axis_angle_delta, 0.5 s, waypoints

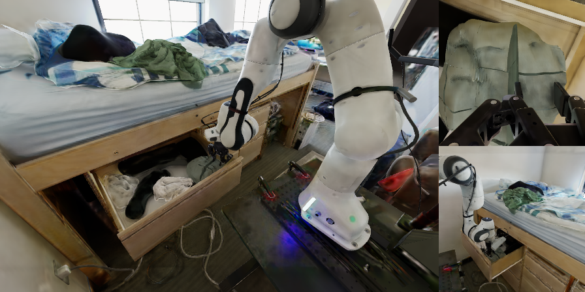R 461 140 -449, 13 7 -99, -89 -42 -15, 39. Camera -116 531 171, 66 -46 -59, -54 -84 5

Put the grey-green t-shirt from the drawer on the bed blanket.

position: 0.8 0.3 -0.5; rotation: -0.41 0.91 -0.04 7.3; gripper: 4.0
